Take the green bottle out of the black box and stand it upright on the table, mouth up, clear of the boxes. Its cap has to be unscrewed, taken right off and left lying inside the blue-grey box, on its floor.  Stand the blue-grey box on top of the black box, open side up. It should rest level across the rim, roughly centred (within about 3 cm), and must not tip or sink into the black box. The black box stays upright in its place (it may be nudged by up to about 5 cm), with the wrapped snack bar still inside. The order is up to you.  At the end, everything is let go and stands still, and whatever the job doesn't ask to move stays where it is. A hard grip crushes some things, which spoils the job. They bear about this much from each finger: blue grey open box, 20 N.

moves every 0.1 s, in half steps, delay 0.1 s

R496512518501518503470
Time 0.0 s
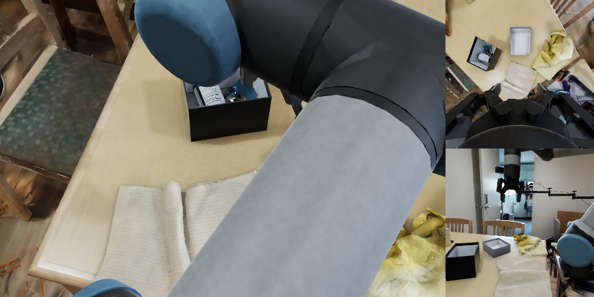C559 R518618335503600503561500420085

R492522536500534504470
R486544568500566509473
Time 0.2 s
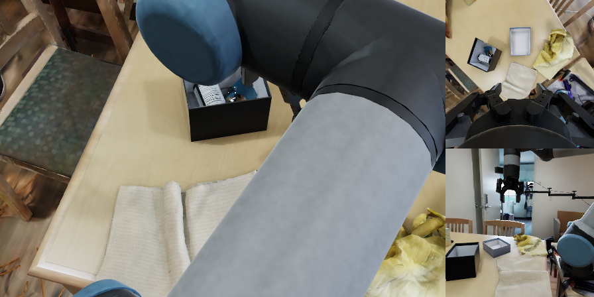C559 R518619337502600503553501415068

R482558586501584512488
R478574604500606515500
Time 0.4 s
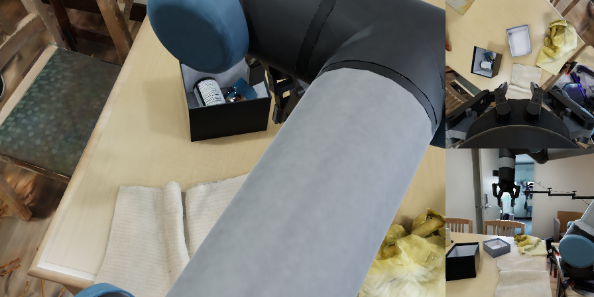C559 R516624345499600503529503404055

R475580610497612516500
R475588612494618517500
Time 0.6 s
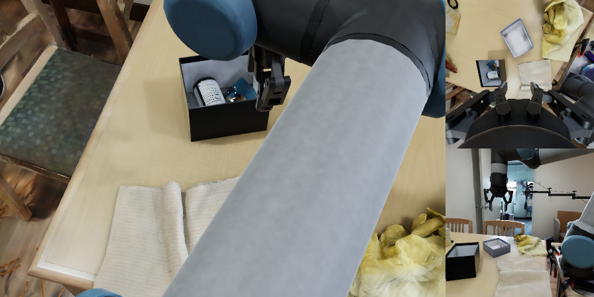C559 R514631355495600504494503400055

R475588612492616516500
R473594605488616516500
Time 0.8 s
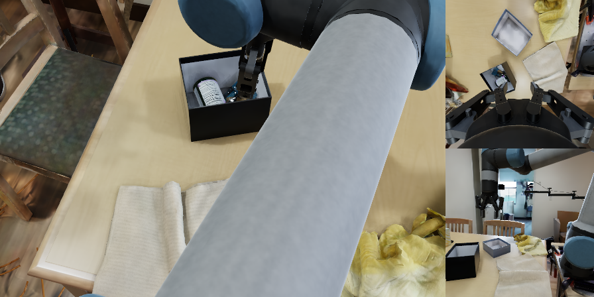C559 R513637363492600504466501406055

R472598602485614517500
R474600585486600516500
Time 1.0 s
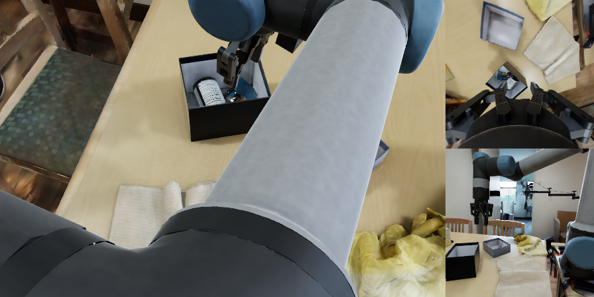C559 R510648375488599504428493431055

R475598572488584512500
R480582548490554508500
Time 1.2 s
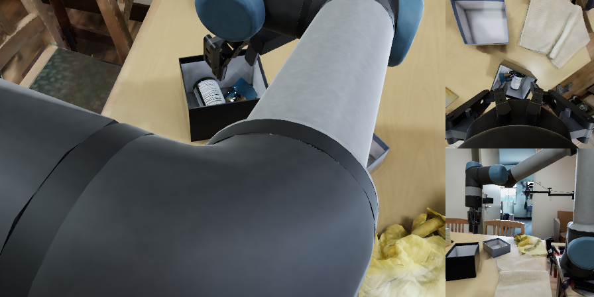C559 R508656382485599504412488454055

R483566532493536506500
R491534514497514503500
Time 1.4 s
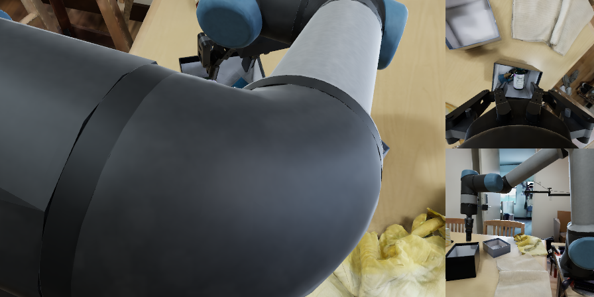C559 R506663386483598504407485466055

R496516505497506501500
R498504499
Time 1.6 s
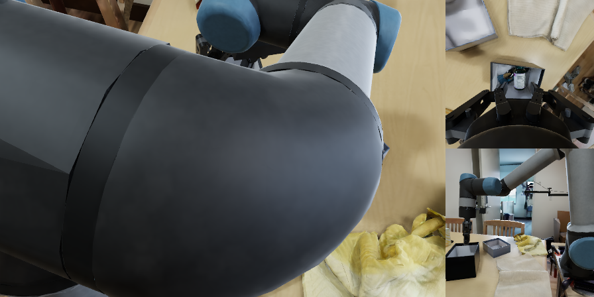C559 R506664387483598504406485469055

R497504497
R497504497
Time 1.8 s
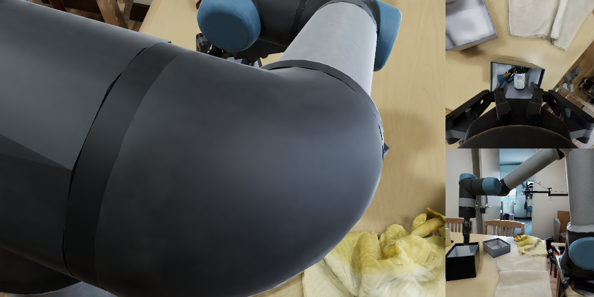C559 R506664387483598503406485469055

R497504497
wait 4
R496518498
R495534497
